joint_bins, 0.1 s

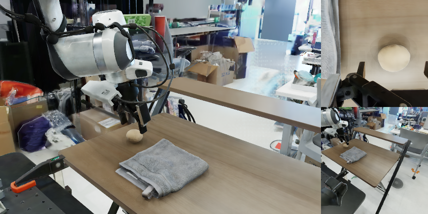R joints 18 50 3 -101 -25 161 43, 632 259 46, 20 0 -98, 0 100 0, 89. Camera 149 -350 400, 66 67 -35, 71 -70 0

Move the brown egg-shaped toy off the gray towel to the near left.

128 130 128 129 128 129 128 255
